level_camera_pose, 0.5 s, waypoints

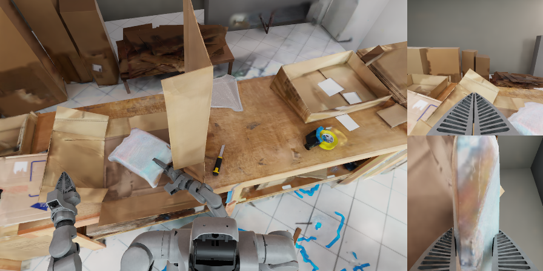R -244 1185 580, -78 21 59, -17 -98 12, 71. L -588 947 406, -39 21 90, 92 -1 40, 0. Camera 1309, 1 84 55, 100 -2 0
R439796395422521559483402512071 L353737352461521590592499540000

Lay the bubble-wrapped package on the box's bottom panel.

R437802402422522559483402513031
